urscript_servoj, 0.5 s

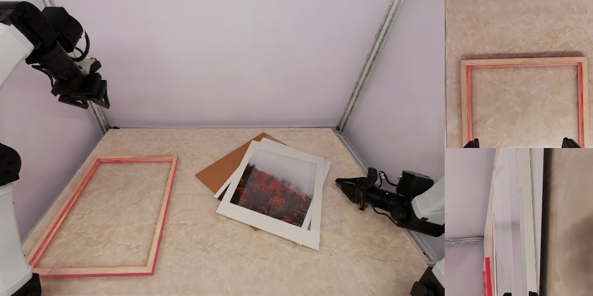R joints -20 112 25 58 -55 58, 367 -392 42, 76 58 -29, -14 -28 -95, 10. L joints -6 117 142 -90 -3 -6, 438 364 303, 44 1 -90, 1 -100 -1, 54. Camera -86 3 579, 77 0 -64, 0 -100 0
servoj([-0.3539, 1.9509, 0.4332, 1.0183, -0.9538, 1.0072]) # right
rq_move(228) # right
servoj([-0.1010, 2.0341, 2.4809, -1.5656, -0.0529, -0.1015]) # left
rq_move(104) # left

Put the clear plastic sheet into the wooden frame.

servoj([-0.3599, 1.9341, 0.4327, 1.0644, -0.9716, 1.0411]) # right
rq_move(255) # right
rq_move(103) # left
